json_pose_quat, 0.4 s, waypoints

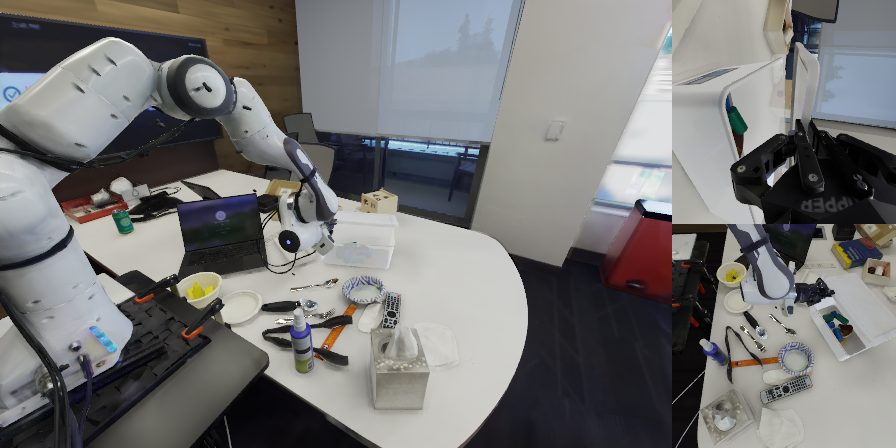R 747 -112 175, 95 18 -27, 26 7 96, 10. Camera -55 -627 654, 75 47 -46, 52 -85 -2
{"arm": {"position": [0.747, -0.112, 0.175], "rotation": [0.390, 0.502, 0.620, 0.461], "gripper": 0.010}}

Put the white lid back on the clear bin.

{"arm": {"position": [0.700, -0.133, 0.180], "rotation": [0.427, 0.479, 0.586, 0.494], "gripper": 0.000}}
